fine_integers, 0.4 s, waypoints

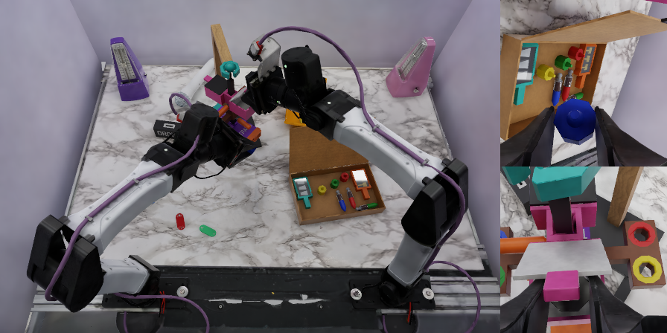R 400 55 283, 62 69 -37, 75 -66 1, 22. L 300 55 205, 63 -53 -57, 32 -49 81, 23. Camera -175 60 936, 50 -1 -87, 0 -100 1
39971,5498,28337,-20753,-9409,-14201,2157,30014,5457,20458,21042,7712,5768,2274

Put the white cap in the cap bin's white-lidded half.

40212,5953,27023,-20894,-9413,-14001,1030,30003,5461,20453,21047,7725,5756,1036
